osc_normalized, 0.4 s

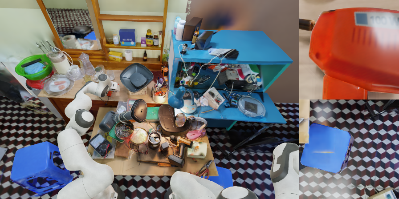R 71 -711 347, -1 0 -100, 6 -100 0, 23. L 833 358 112, 37 5 -93, -4 -100 -7, 67. Camera -112 -23 1149, 63 0 -78, 2 -100 2

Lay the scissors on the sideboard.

[0.000, 0.000, 0.000, 0.000, 0.000, 0.000, 0.38, -0.233, 0.064, 0.551, 0.002, 0.001, -0.004, -0.70]
